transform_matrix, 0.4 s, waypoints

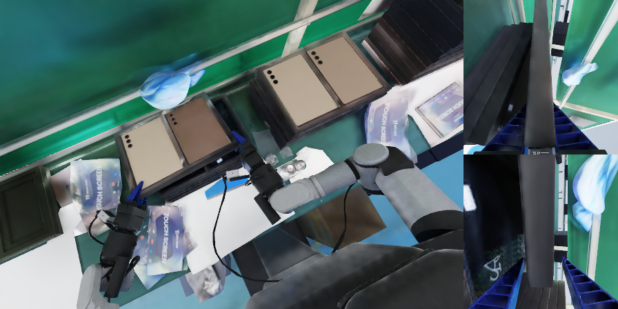R 461 -21 161, 94 21 -28, 28 1 96, 56. L 438 337 164, 83 -51 -24, 28 1 96, 25. Camera 267 81 866, 19 -9 -98, -42 -91 0
right matrix: -0.202 0.281 0.938 0.461 0.978 0.009 0.208 -0.021 0.050 0.960 -0.277 0.161; gripper: 0.056
left matrix: 0.491 0.278 0.826 0.438 0.859 0.005 -0.513 0.337 -0.147 0.961 -0.236 0.164; gripper: 0.025

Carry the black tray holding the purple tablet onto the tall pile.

right matrix: -0.211 0.266 0.941 0.466 0.976 0.012 0.216 0.023 0.046 0.964 -0.262 0.158
left matrix: 0.492 0.277 0.825 0.438 0.858 0.006 -0.514 0.337 -0.147 0.961 -0.234 0.164; gripper: 0.000
